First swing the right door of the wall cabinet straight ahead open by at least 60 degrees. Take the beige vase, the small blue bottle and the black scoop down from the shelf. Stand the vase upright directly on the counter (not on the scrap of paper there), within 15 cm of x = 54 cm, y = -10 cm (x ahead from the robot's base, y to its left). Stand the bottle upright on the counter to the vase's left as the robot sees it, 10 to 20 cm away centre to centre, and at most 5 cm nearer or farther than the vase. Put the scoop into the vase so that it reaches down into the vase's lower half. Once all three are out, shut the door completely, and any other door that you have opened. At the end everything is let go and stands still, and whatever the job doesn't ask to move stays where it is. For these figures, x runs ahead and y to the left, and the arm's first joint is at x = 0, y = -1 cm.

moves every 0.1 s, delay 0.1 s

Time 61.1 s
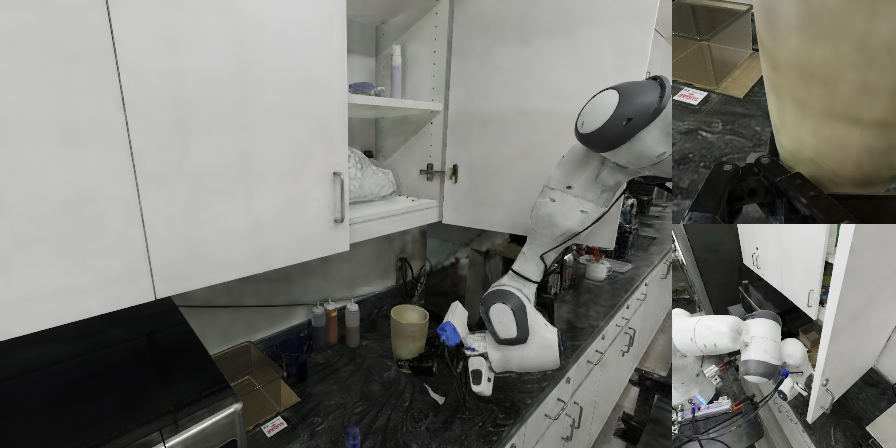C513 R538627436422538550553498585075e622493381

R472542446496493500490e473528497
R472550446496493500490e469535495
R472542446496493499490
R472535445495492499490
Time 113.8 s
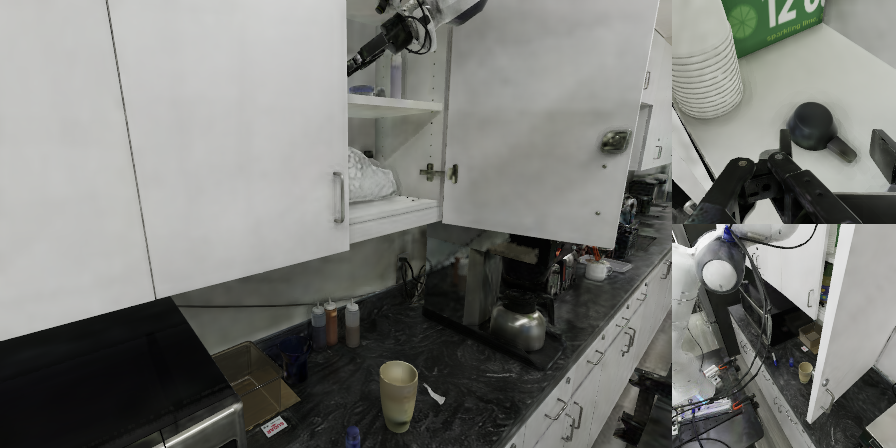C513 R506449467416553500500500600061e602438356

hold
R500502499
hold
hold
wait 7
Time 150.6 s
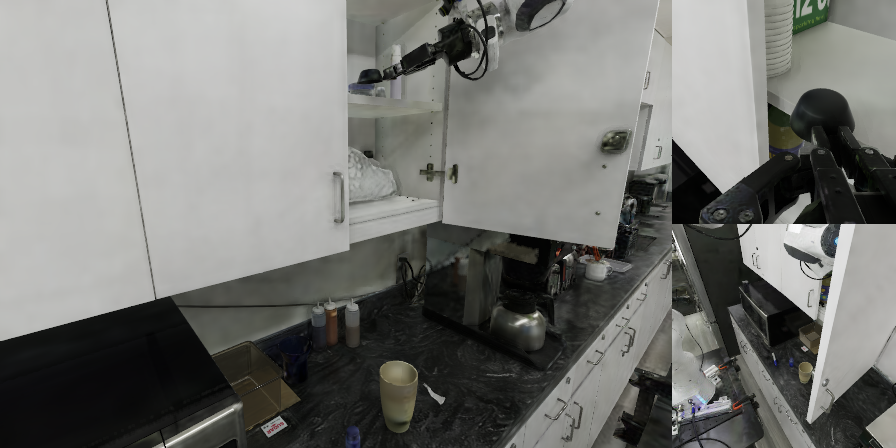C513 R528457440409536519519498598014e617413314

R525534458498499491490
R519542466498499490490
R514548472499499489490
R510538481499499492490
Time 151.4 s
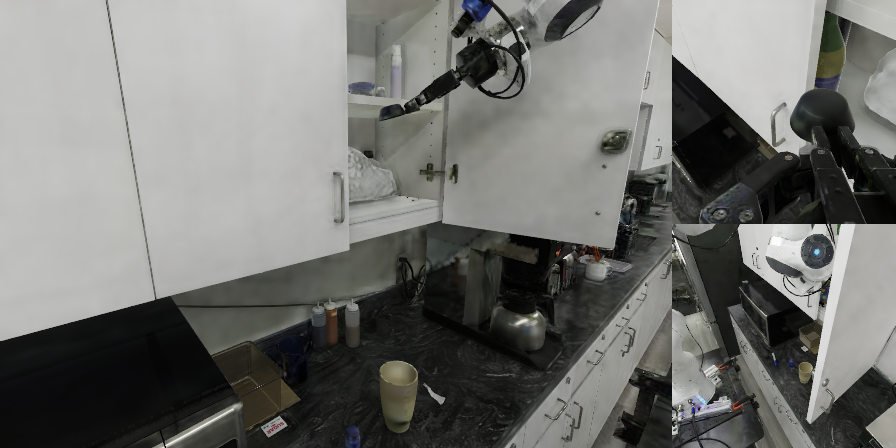C513 R537477426416552513515499599014e620412306

R504539491503499491490
R504543492503499490490
R505550492503498488490
R504541495503498491490
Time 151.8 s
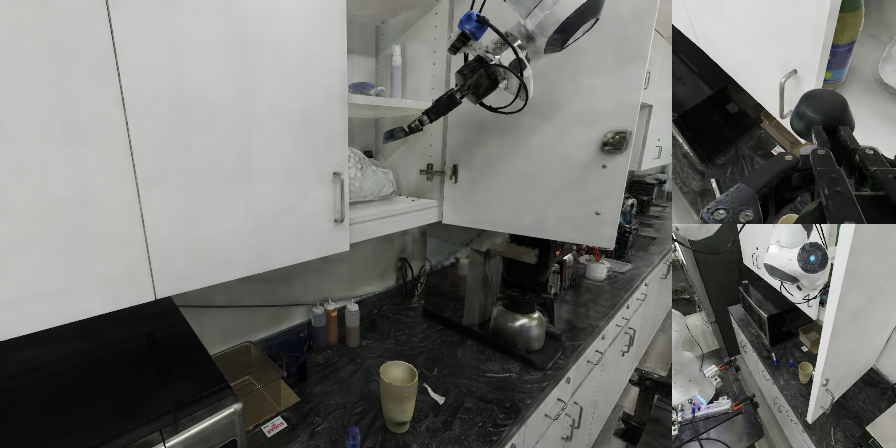C513 R538488423420560511513499599014e619412306

R503542496503498490490
R503544496503498490490
R503550495503497488490
R501540496503498491490
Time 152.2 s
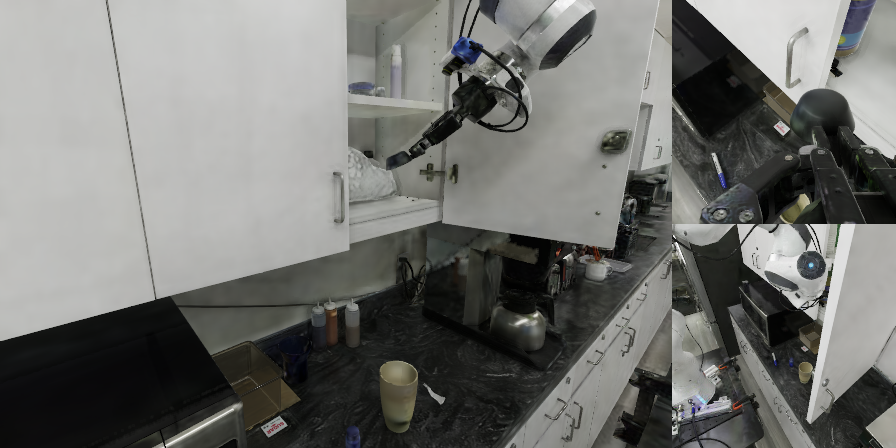C513 R539500421426567509511498599014e617412309

R501542496503497490490
R501544497503497489490
R501550496503497488490
R500540497503498490490
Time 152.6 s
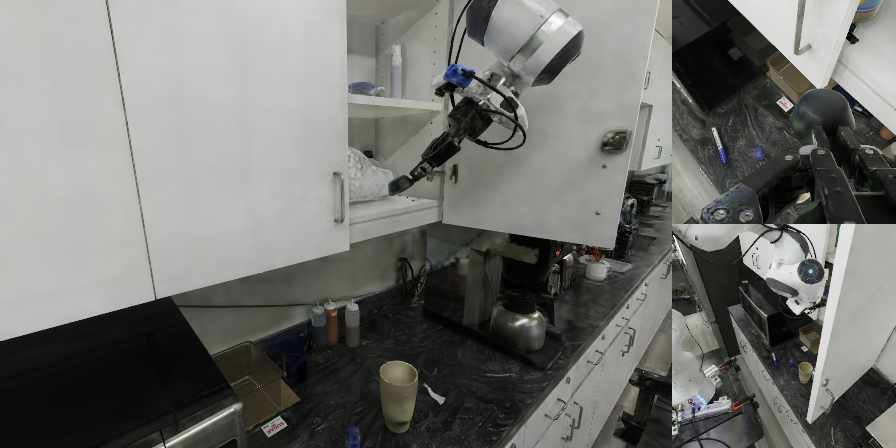C513 R539512419433574507508497600014e615413312

R499542497503498490490
R500544498502497489490
R500549498502497488490
R499539498502498490490
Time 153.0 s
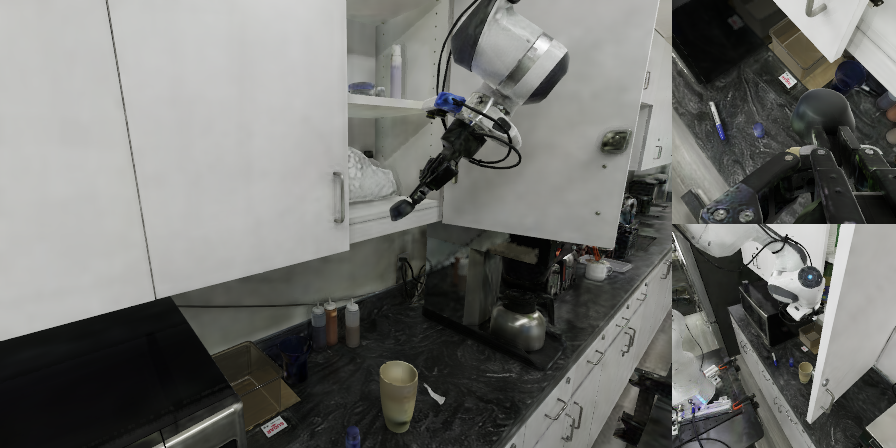C513 R540524418440580505504496600014e613414317

R498541499501499490490
R498543499501499489490
R498547499501498488490
R497538500502499490490
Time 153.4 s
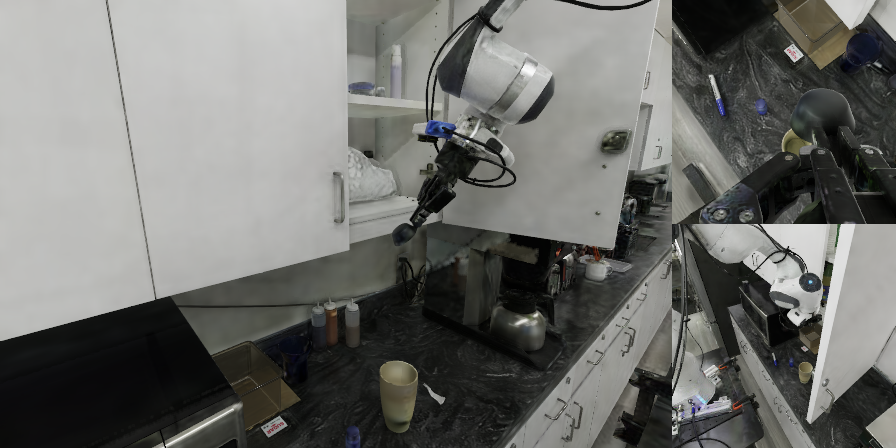C513 R540536417449586503500496600014e610416323

R496540500502498490490
R496541501502498490490
R496546501502498489490
R495537503501499491490
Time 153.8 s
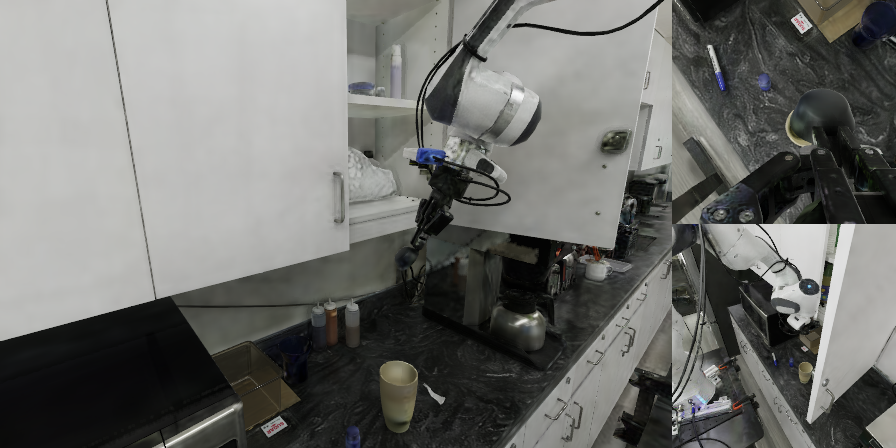C513 R541548416459591502497497600014e606419329

R494539504501499491490
R494541506501498491490
R494546507502498490490
R494538507502499492490
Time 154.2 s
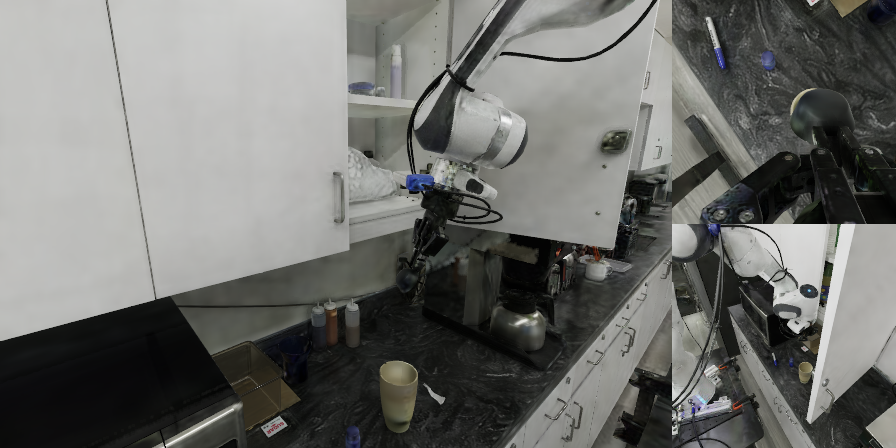C513 R541559415468595500495498600014e601423335

R493540508502499492490
R492542509502498492490
R492546510502498491490
R492537509502498493490
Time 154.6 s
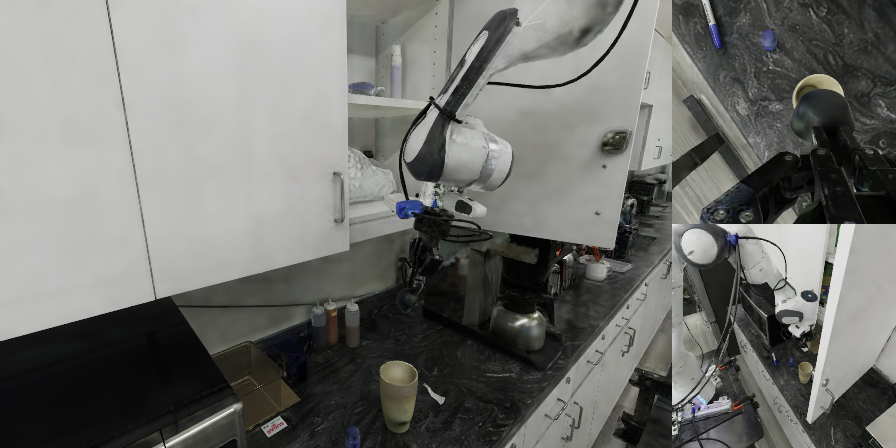C513 R540571415477597499493499600014e596428341

R491540510502498494490
R490542512502498494490
R490547513502498493490e464535516
R491538512502499494490e469530511
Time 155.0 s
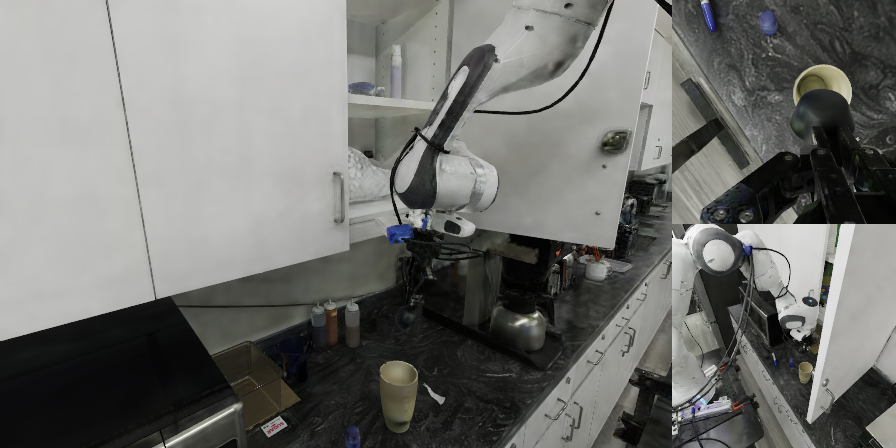C513 R539582416484599498491500600014e589435346

R489539512502498494490
R488536512502499495490
R489534513502499495490
R491531512502499496490
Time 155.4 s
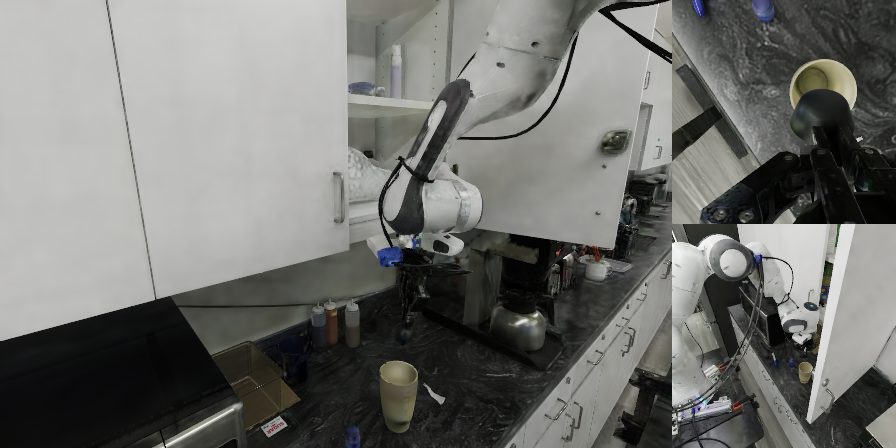C513 R538593418490600498490501599014e581443350

R492527511502498497490
R493522509501498497490
R493518508501499498490
R493515506
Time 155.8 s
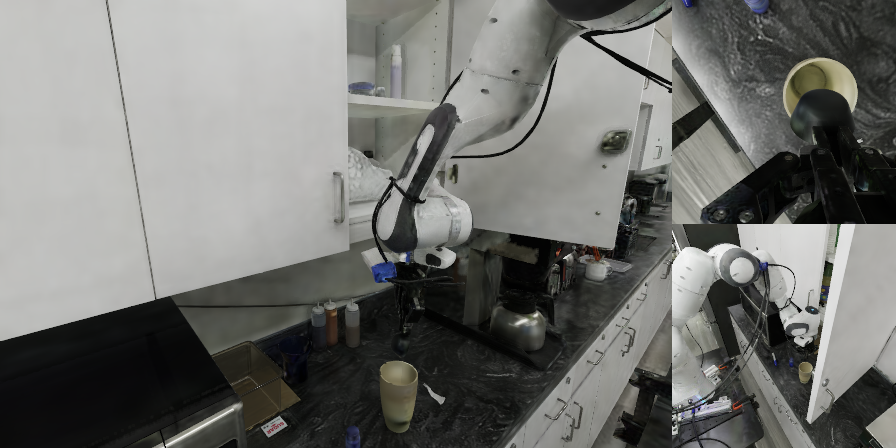C513 R537600421494600499488501599014e577450352

R494513505501499498490
R494512504
R494512503
R494511502501499498490
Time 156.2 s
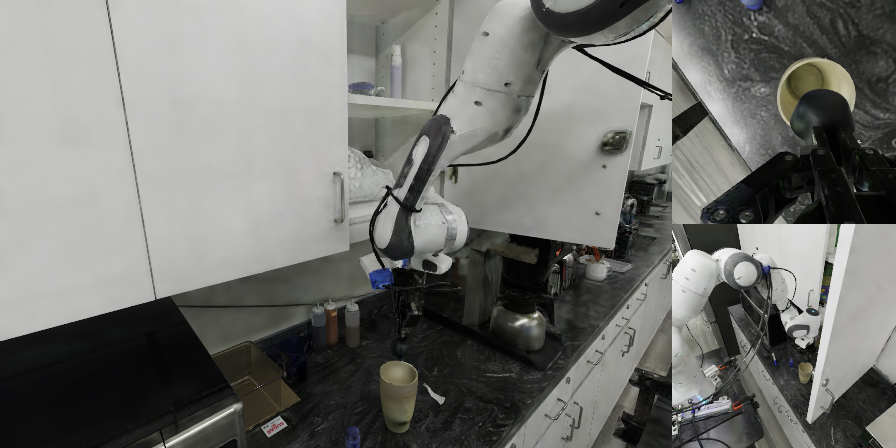C513 R536603422495600499488500599014e575453353

R495508502
R496505502
R496503501
R497502501
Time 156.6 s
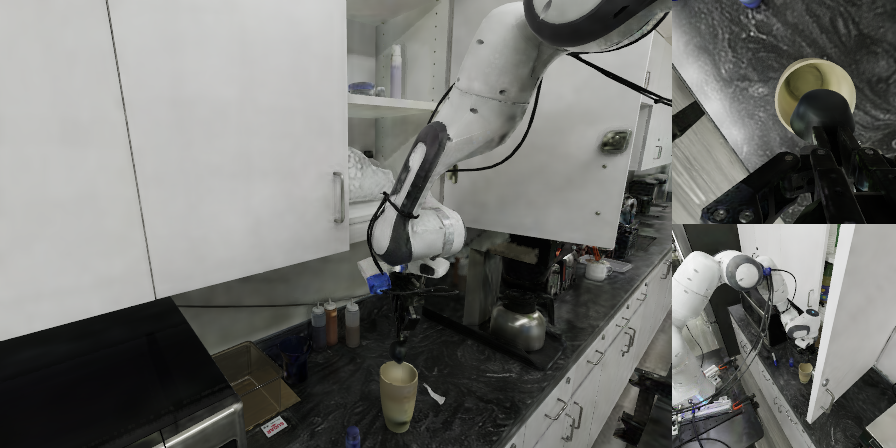C513 R536605422496600500488500599014e574455354

R497502500
R498502500
hold
hold
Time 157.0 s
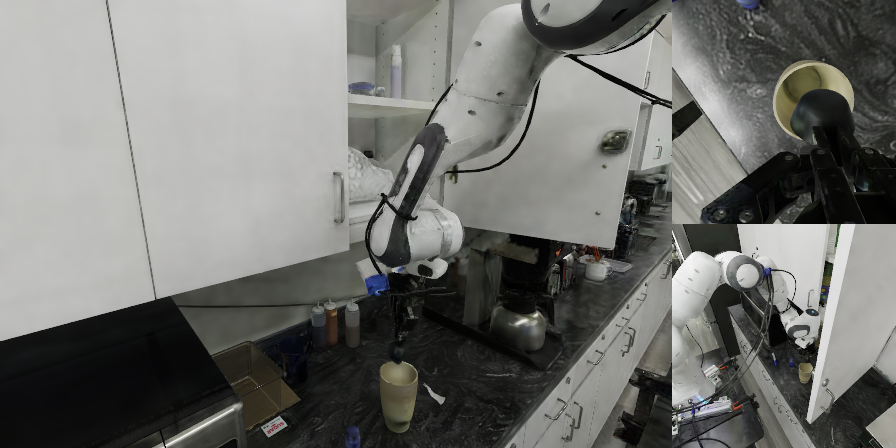C513 R535606423497600500487500599014e573455353

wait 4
R500510499500500498490
R499521499500500496490
R499535500500500495490
R498545500501500495490
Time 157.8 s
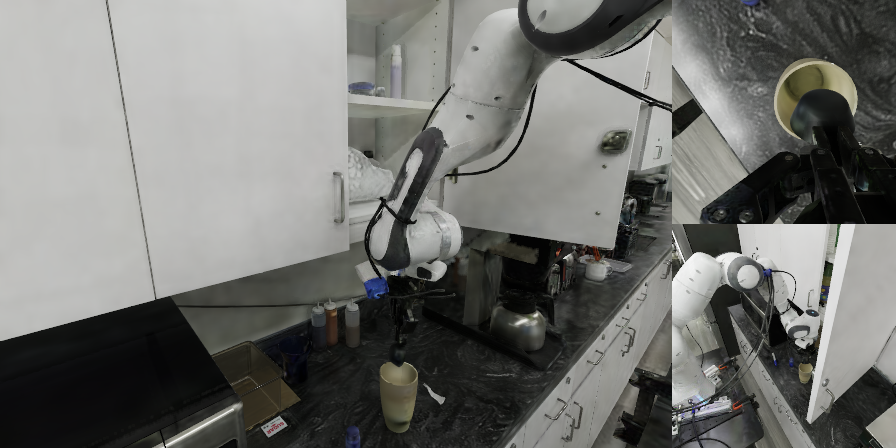C513 R535608422499600499487500599014e572458354

R497550502501500496490
R498550504501500497490
R497546506
R497540508
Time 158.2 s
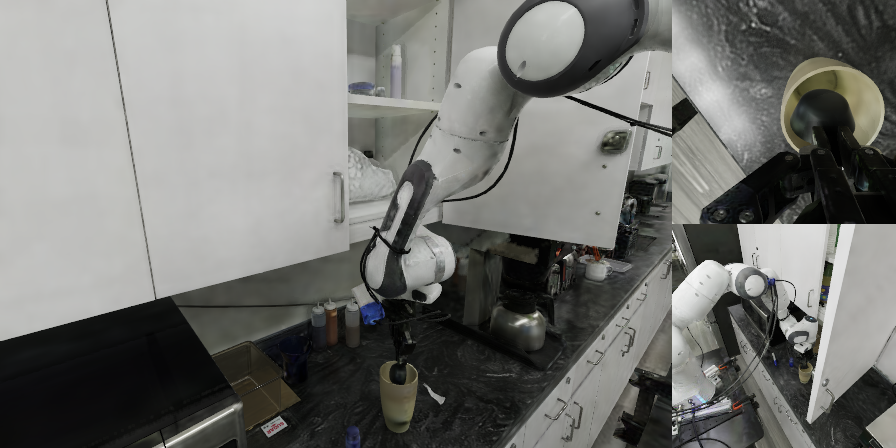C513 R536621420504600498488502599014e568468355

R496533508
R496527508503500501490e494527502
R496522507503500502490e495522501
R496518507503500502490
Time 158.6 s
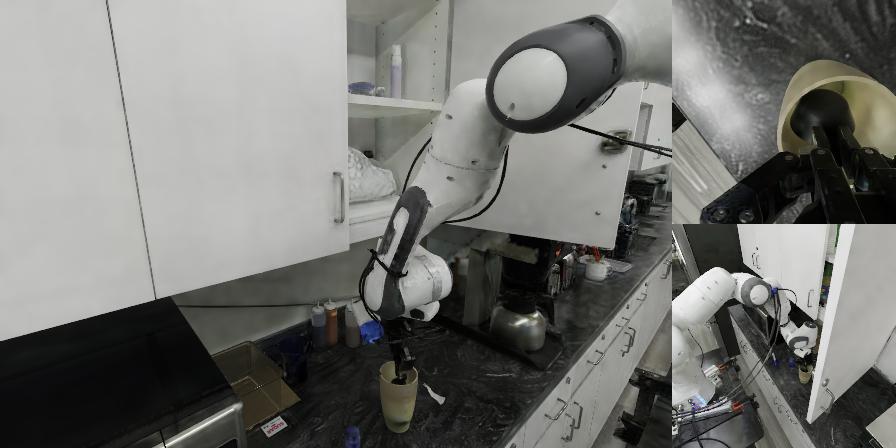C513 R536631421505600498487503599014e566476357

R495515505502500502490
R495511505502500502490
R496510504502500502490
R496510504502501502490
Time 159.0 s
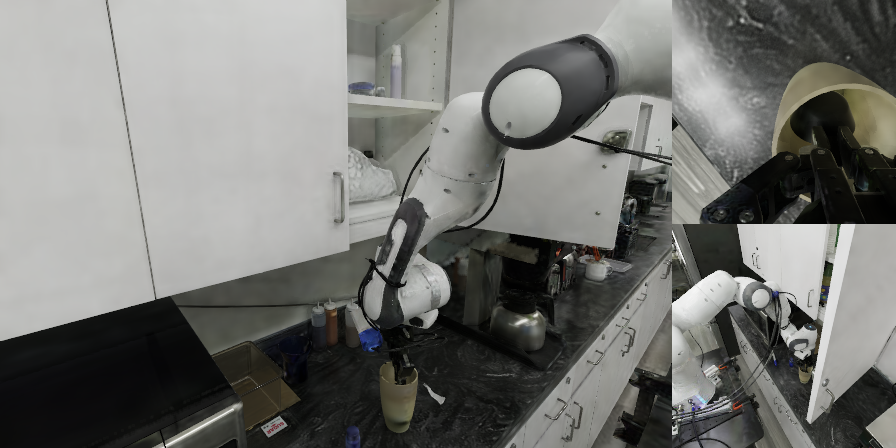C513 R536635421506600499487502599014e565480357

R497511504502501503490
R497510503502501503490
R497508503502501503490
R497505503
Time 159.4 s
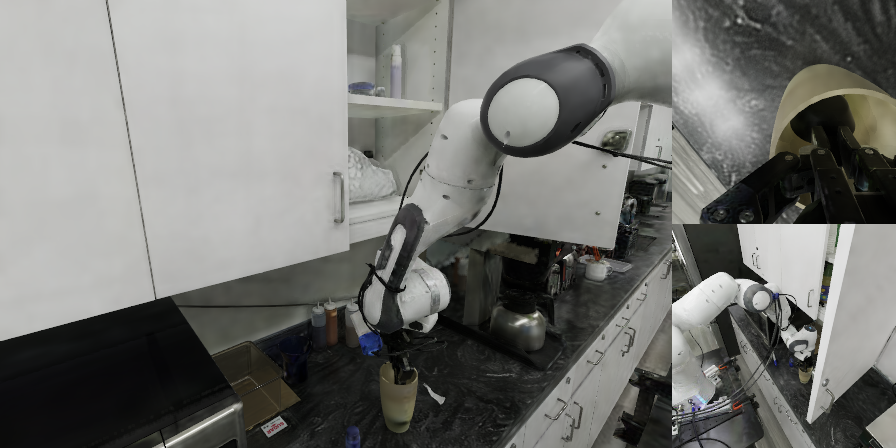C513 R536637422506600499487502599014e565482357

R496503503
R496502503
R496502503
R497502502
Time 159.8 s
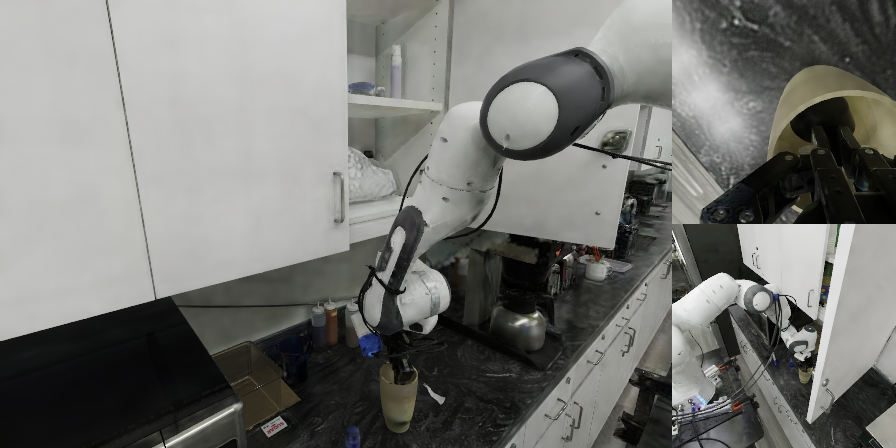C513 R535638422505600500488501599014e565483357

R498502500
R498501499
hold
hold
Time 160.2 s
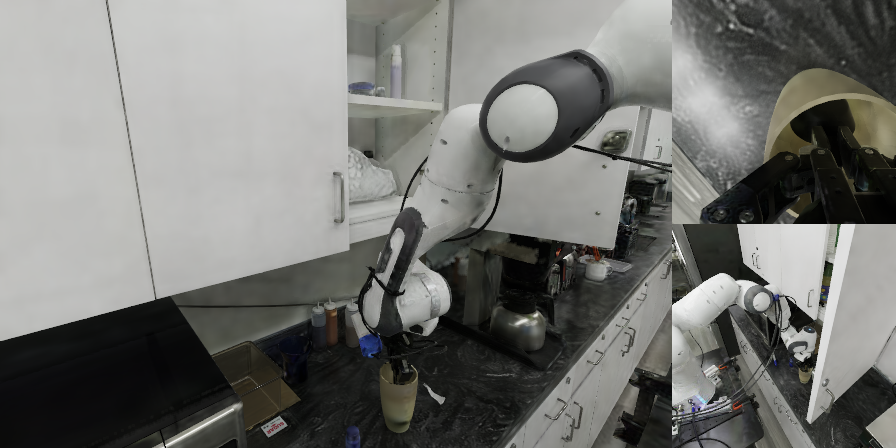C513 R535638422504600501488500599014e565484357

hold
hold
hold
R501499500499500500514
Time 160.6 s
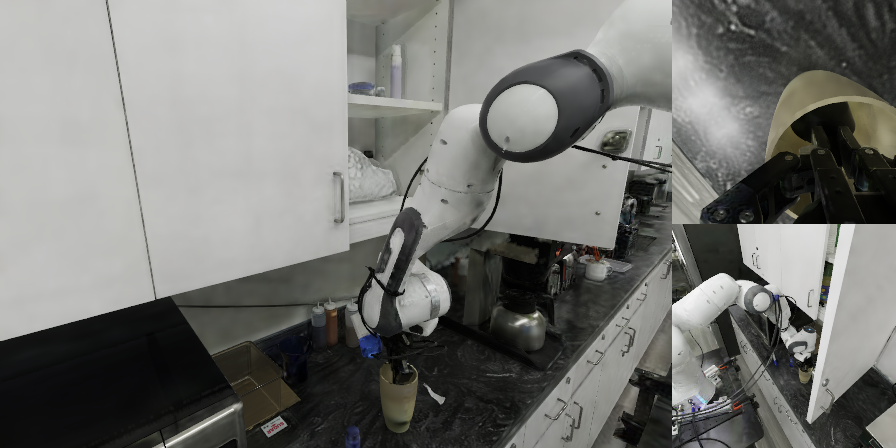C513 R535639422503600501488500599014e565484357

R501499500499500500507
R501499500499500500507
hold
hold
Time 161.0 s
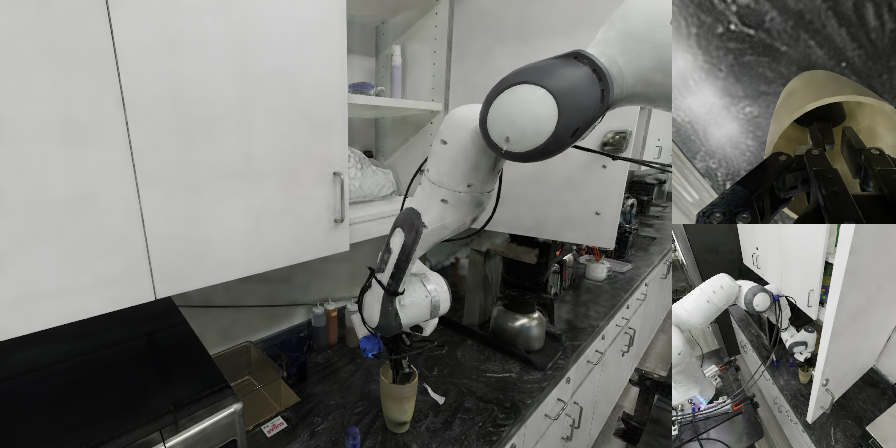C513 R535638423503600501487500599021e565484357

hold
hold
hold
hold
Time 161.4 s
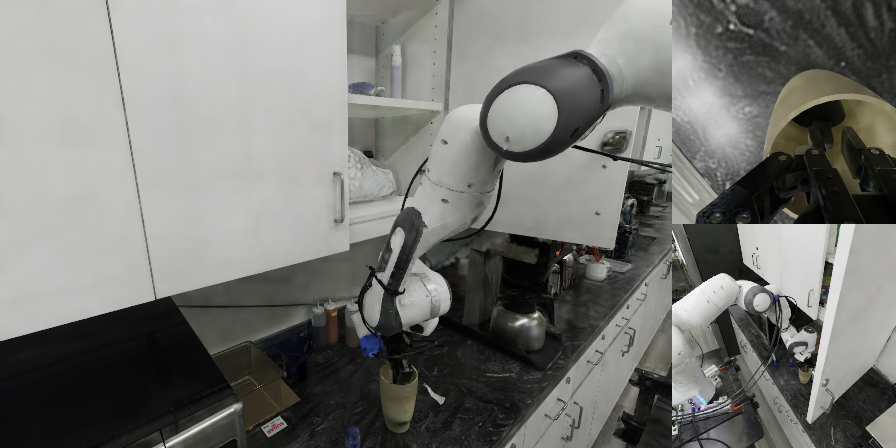C513 R535638423503600501488500599021e565484358

hold
hold
R500487500
R500475500
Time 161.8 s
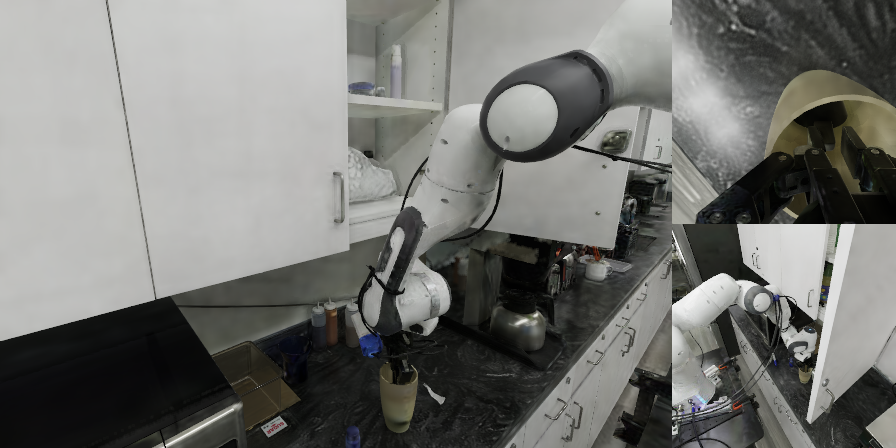C513 R535638422503600500488500599021e565483358

R501461500
R503450498
R508442494
R512438491
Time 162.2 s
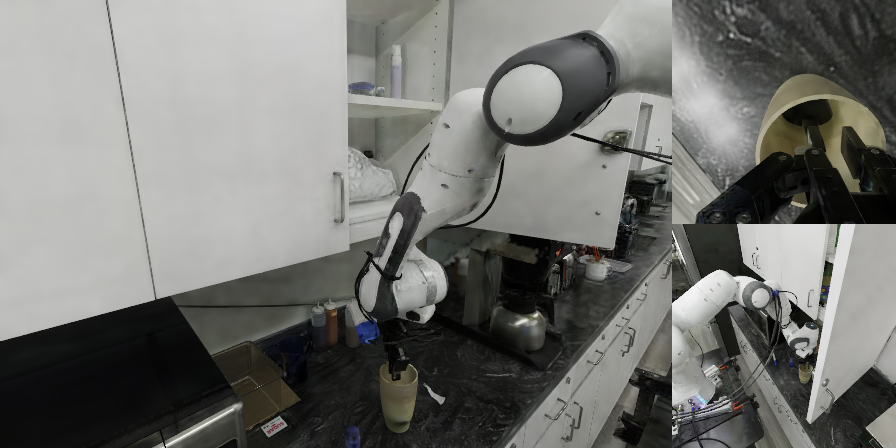C513 R532630424502600500488500599021e566477357

R522433483500500499500
R530430475500500500500
R540427467500500501500e522420469
R535445470e518438473
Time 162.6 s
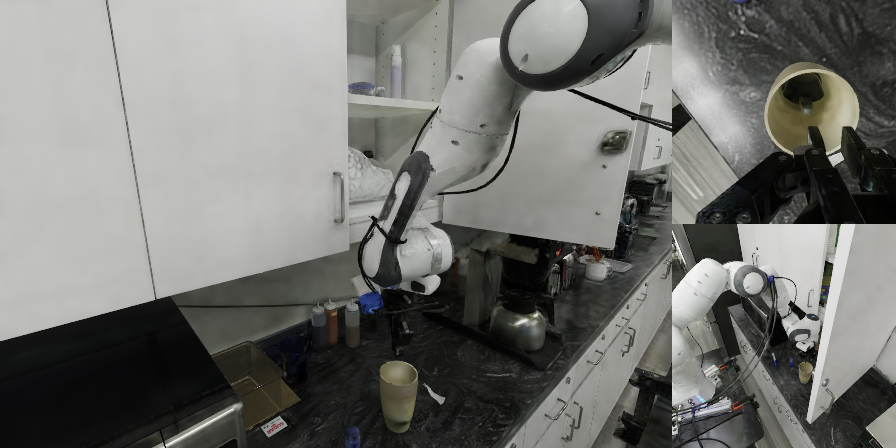C513 R535613423500600500488500599021e569463354

R538443468500500502500
R540442466501500503500
R544435464501501504500
R550430463501501507500
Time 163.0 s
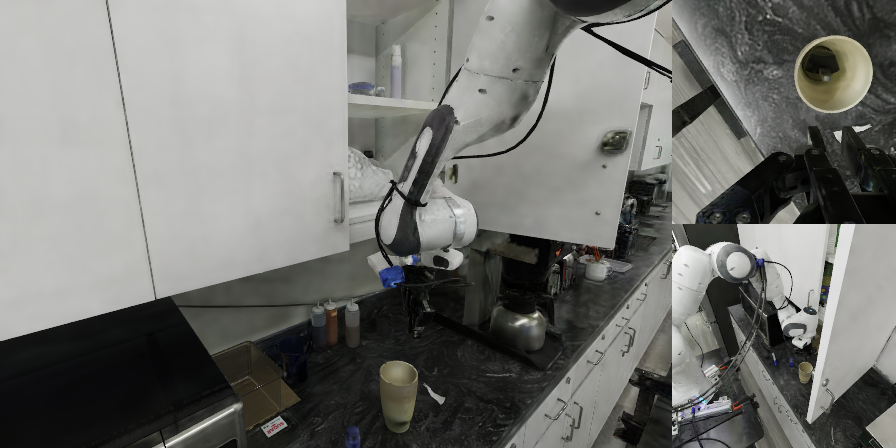C513 R544598417498600498487502599021e576446348

R540446470501501506500
R543446470501501508500
R548449469501502510500
R555447467501502513500
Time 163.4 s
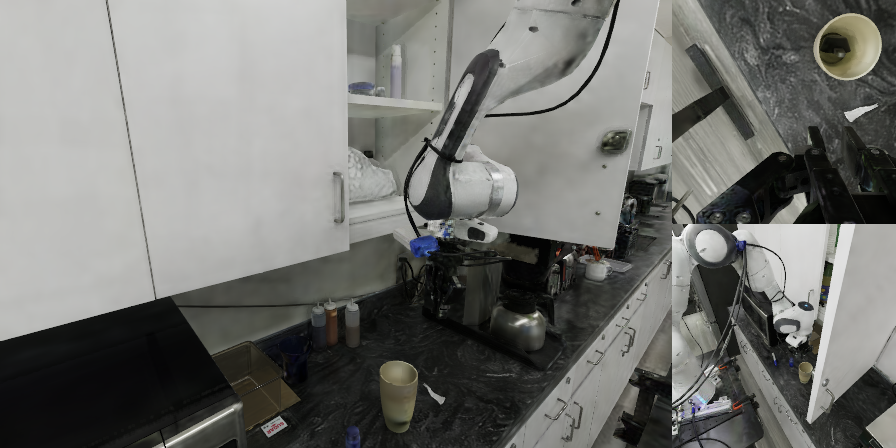C513 R555583410492600497487502599021e588431340

R564446467500502516500
R549459473501502512500
R551460472500502513500
R544465472500501512500
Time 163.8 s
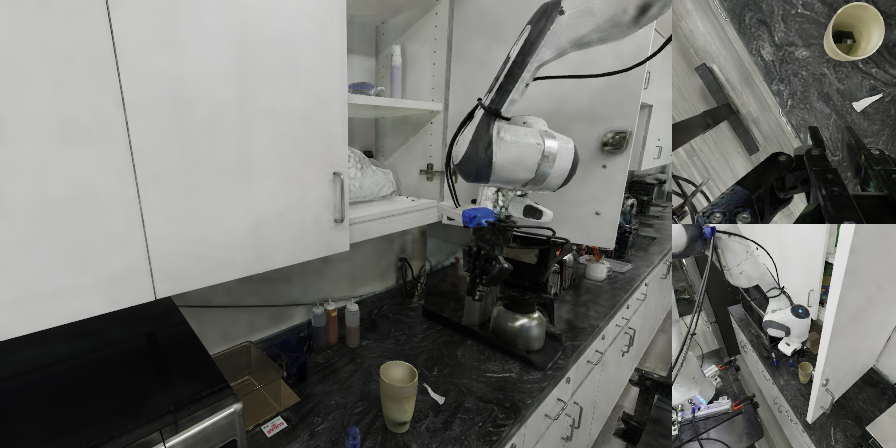C513 R570570404478598497488501599021e603421332

R543468472499501513500
R544468474499502513500
R534474479500502510500
R534475480500502510500
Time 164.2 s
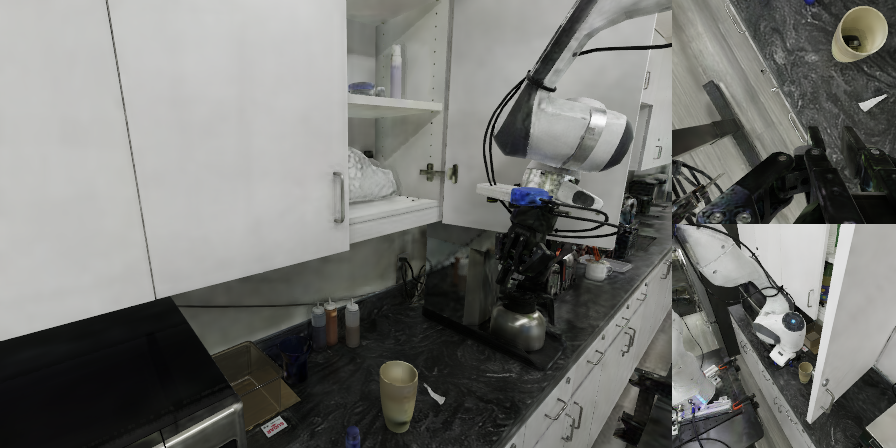C513 R582562399467594496488500599021e614415323

R533475479500502511500
R537474478499502512500
R532478482499503510500
R533477482499503510500
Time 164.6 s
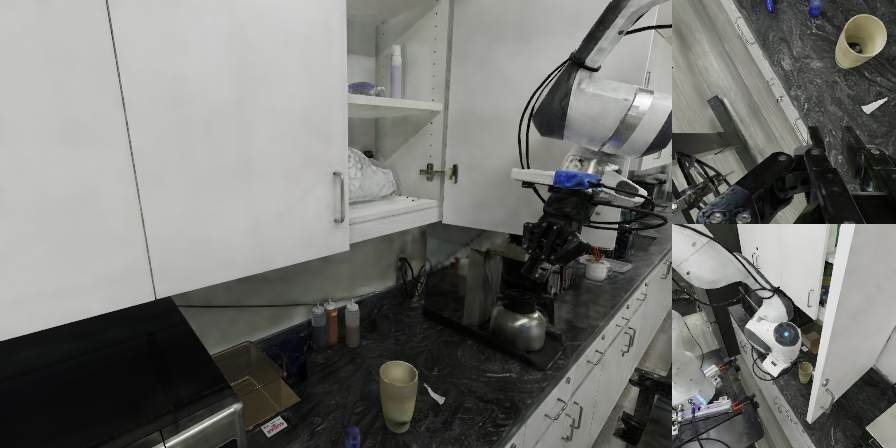C513 R592555395457590495488500599021e621413315

R534477481499502510500
R539476479499502511500
R533481481499502509500
R534480482499502509500
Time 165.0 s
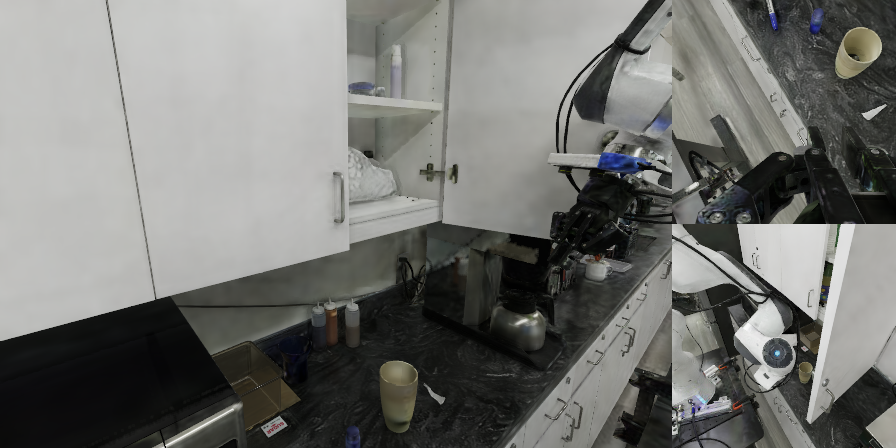C513 R602549391447585495489499599021e627412308

R535480482499501509500
R539478483498501509500
R534481487498502507500
R536481493498502507507
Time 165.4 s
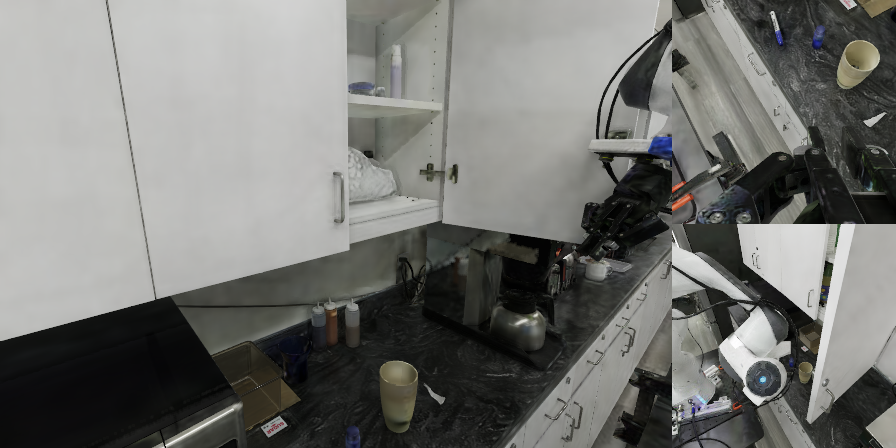C513 R612543387438579495490498599021e631412302

R537481497498501508507
R542480499497501509505
R538486500497501506500
R541489504496501505500
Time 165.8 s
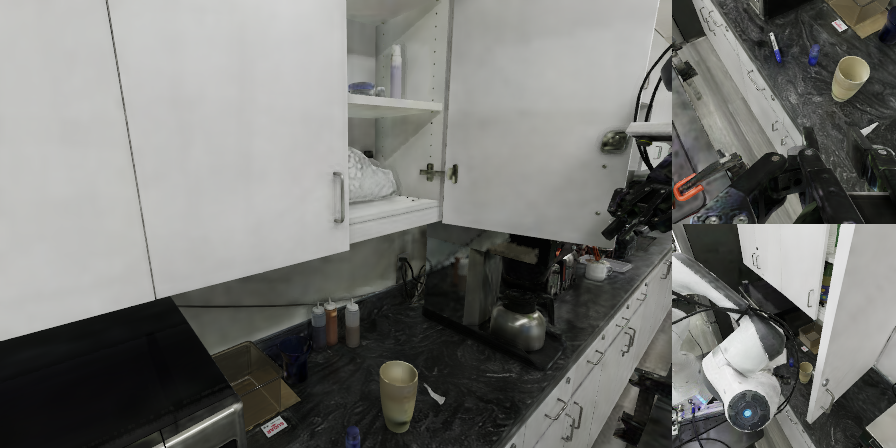C513 R621535386430571497491496600028e633413301

R542492508495500504500
R546491511495500505500
R540496510495500503500
R541497515495500503500
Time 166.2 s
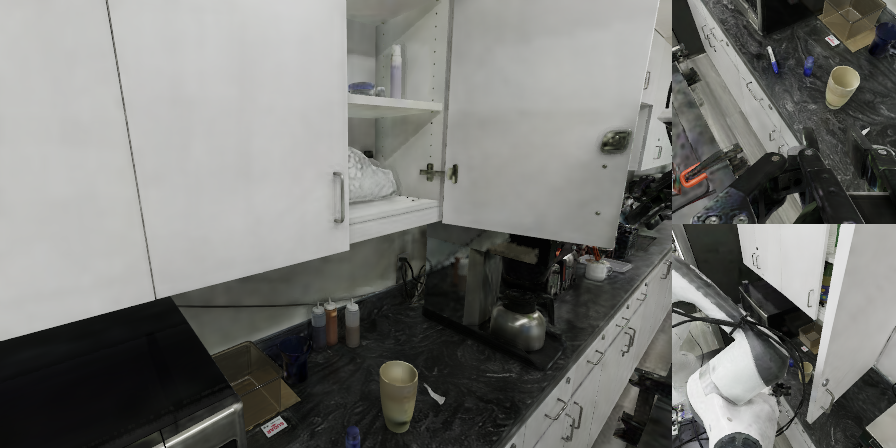C513 R632529388425566497492496600028e634413306

R540497520495501504500
R543495525495501505500
R538499522495501503500
R540500523495501503500
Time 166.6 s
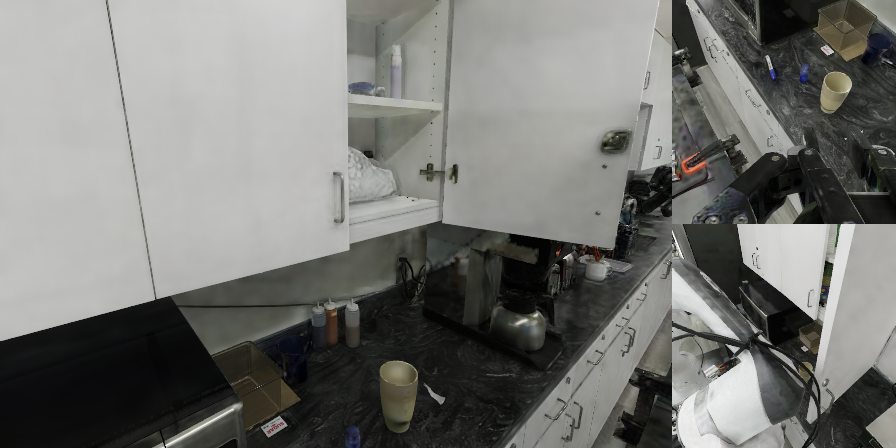C513 R641524392421561496492495600028e634415317

R541499524495501503500
R545496526495501504500
R539499522495501503500
R540500524495501503500
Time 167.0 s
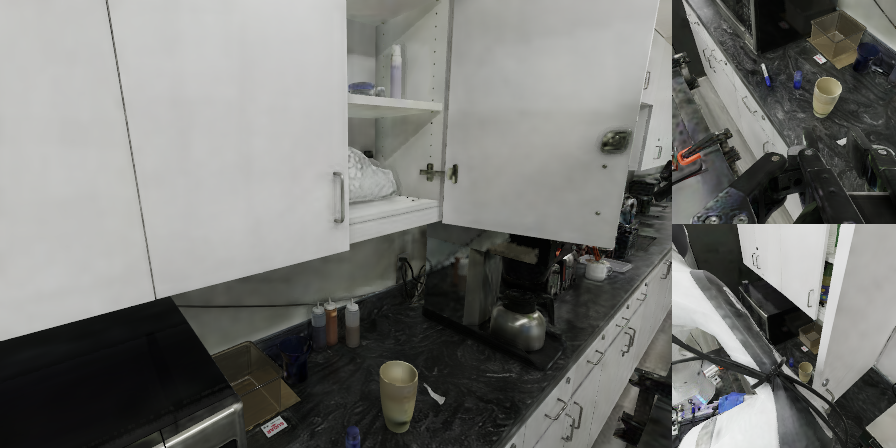C513 R651520398417556496492495600028e635419330

R540499526494500503500
R543497530494500503500
R537500525495500502500
R530501532495500501500
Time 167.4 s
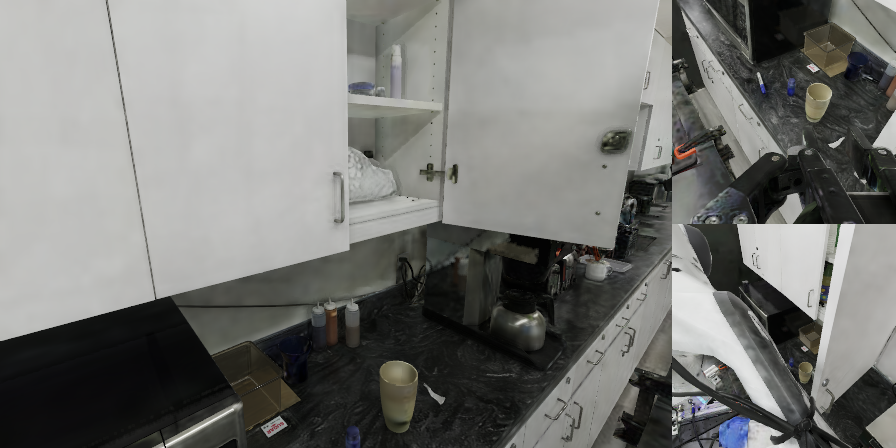C513 R661516404414551496493496600028e639425341

R523500538495500501500
R520497546495500501500
R516500538493500500500
R509502538492501499500
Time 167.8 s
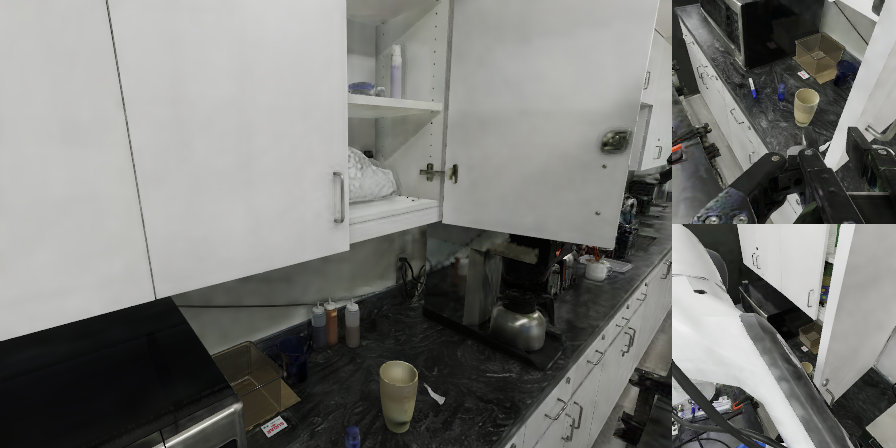C513 R666513413412548496492493599028e644432349

R503504537492501498500
R499503538493502498500
R498503535493502497500
R499504529493502497500
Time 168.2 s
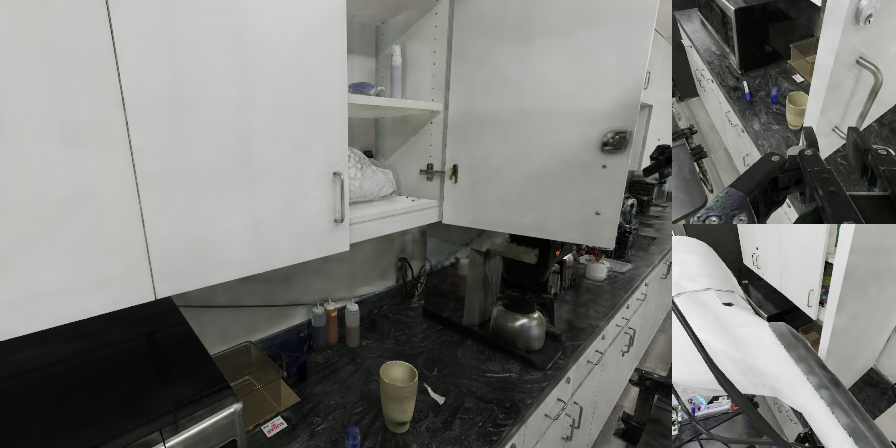C513 R666512423412547495491494599028e646438354

R500504524493502497500
R502505520493503498500
R502505517493503498500
R503506515493503498500
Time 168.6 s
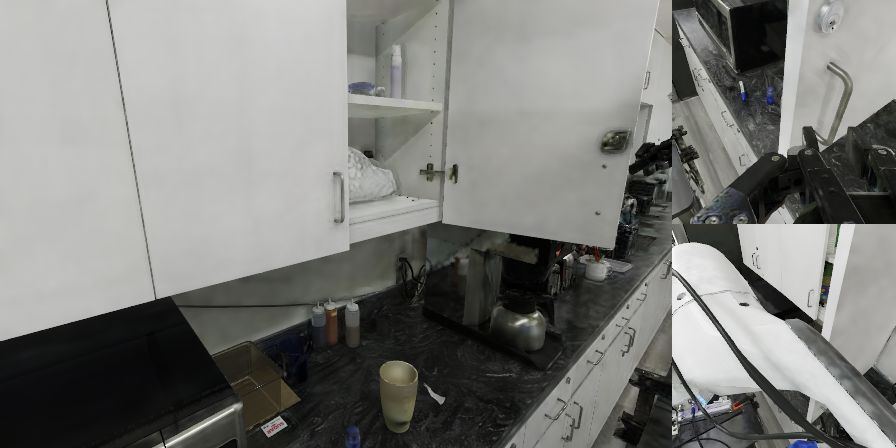C513 R664511429412547494490494599028e647440356

R502506515493503498500
R502506515494503498500
R501506515494503497500
R502506512493503497500
